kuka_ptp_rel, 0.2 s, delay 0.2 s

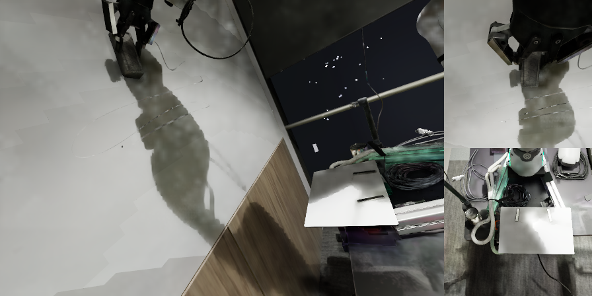R joints 6 -8 14 -100 -11 145 32, 653 231 700, 79 15 -60, 3 -98 -21, 50. Camera 238 599 437, 60 -78 -17, -76 -48 -45

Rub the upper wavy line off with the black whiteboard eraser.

PTP_REL {A1 0.04, A2 -0.58, A3 -0.24, A4 -0.64, A5 0.47, A6 0.10, A7 -0.37}
GRIP(10.4)
